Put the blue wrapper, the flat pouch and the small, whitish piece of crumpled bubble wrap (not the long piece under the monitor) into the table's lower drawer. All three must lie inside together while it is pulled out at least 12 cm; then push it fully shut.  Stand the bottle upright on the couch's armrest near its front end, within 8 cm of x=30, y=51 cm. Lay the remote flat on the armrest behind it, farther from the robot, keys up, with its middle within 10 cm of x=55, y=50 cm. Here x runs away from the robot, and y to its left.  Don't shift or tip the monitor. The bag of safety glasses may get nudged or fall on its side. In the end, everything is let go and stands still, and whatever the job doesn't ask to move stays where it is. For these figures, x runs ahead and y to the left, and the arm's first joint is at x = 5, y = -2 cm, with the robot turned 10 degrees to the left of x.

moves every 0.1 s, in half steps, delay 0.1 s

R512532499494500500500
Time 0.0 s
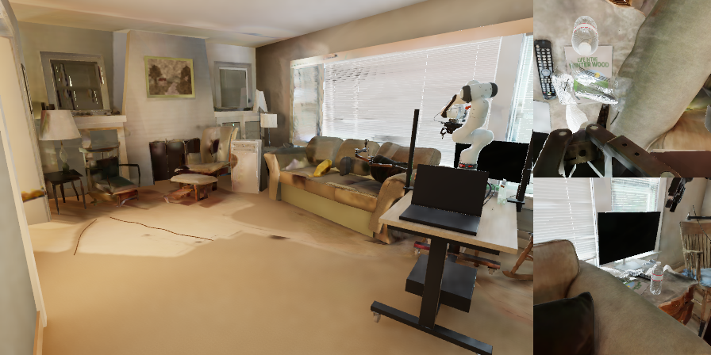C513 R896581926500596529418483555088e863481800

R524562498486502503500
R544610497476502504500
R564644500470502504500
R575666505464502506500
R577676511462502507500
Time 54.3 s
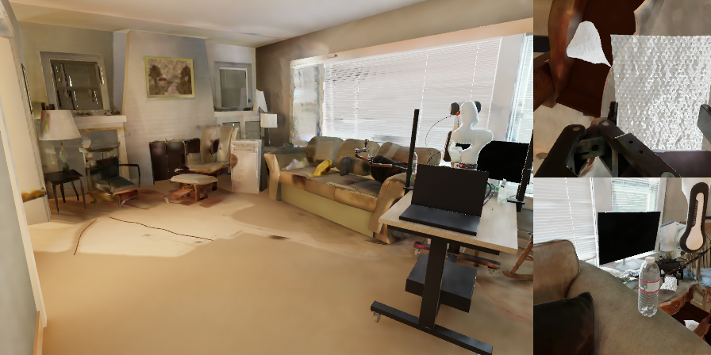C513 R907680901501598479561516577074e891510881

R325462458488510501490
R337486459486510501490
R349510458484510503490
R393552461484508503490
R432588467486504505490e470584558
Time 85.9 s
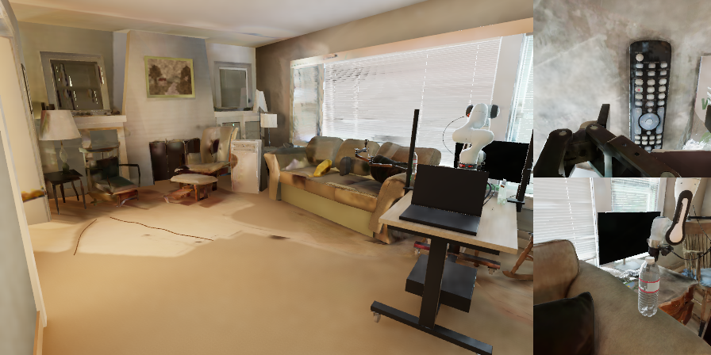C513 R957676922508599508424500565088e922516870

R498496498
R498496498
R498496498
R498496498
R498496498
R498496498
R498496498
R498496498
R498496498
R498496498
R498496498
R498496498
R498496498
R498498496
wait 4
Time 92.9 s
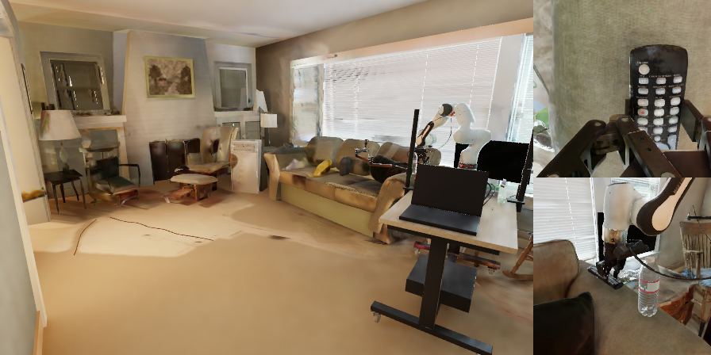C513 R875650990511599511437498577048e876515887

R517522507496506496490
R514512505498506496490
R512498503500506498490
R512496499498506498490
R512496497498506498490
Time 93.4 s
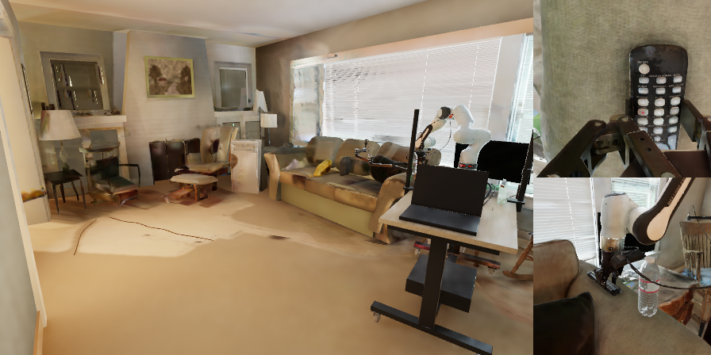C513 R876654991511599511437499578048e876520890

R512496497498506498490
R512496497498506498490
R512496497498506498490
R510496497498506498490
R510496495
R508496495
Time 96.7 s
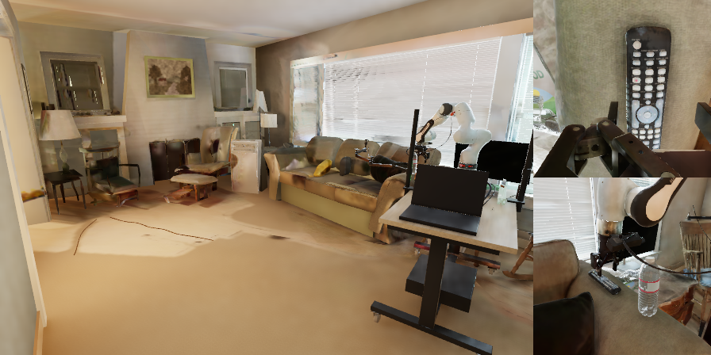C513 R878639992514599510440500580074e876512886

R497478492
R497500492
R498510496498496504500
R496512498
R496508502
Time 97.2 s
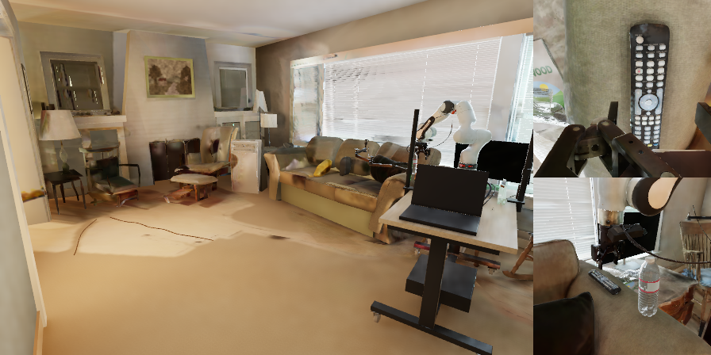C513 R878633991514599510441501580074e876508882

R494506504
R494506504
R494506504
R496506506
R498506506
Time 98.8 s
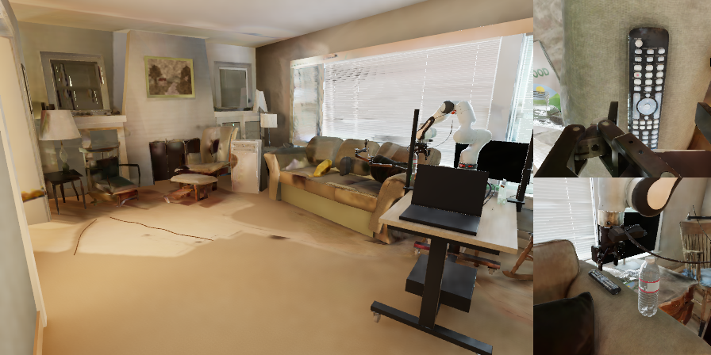C513 R878634991512599510439500579074e877509883

hold
hold
hold
hold
hold
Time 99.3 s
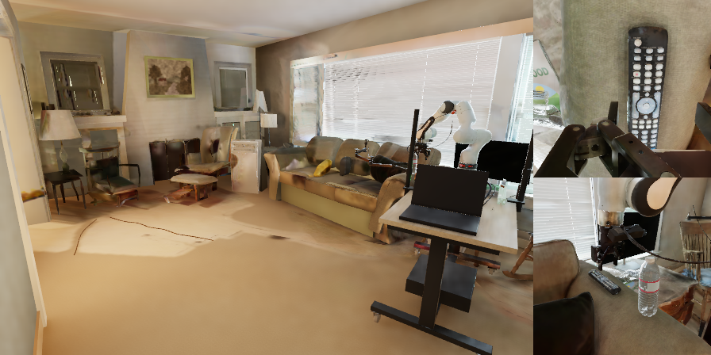C513 R878634991512599510439499579074e877509883

hold
hold
hold
hold
hold
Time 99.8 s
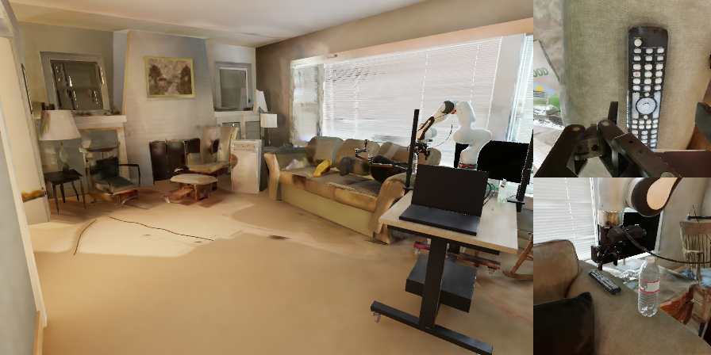C513 R878634991512599510439499579074e877509883

done
